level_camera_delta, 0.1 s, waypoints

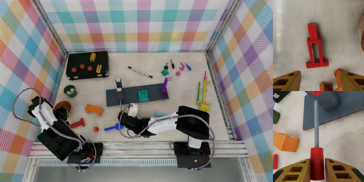R -96 889 350, -52 56 64, 79 60 11, 16. L -408 873 306, 16 98 11, -31 -6 95, 48. Camera 960, -1 87 50, 100 1 0

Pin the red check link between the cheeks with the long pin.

R500500500500500499484 L495516491494494503500
